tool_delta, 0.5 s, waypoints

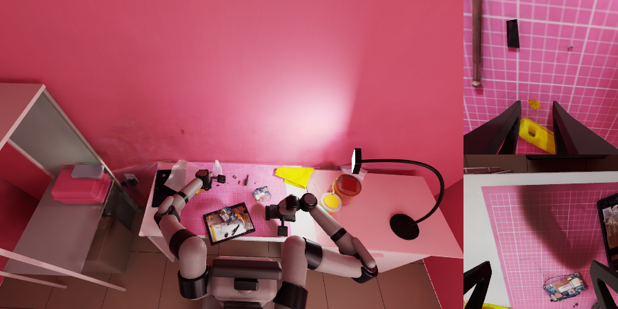R 221 1136 415, -2 100 3, -100 -2 5, 89. L -145 1257 644, 0 100 -1, 3 -1 -100, 29. Camera 1275, 0 82 57, 100 0 0

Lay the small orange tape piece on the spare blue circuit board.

L499498501502500500501
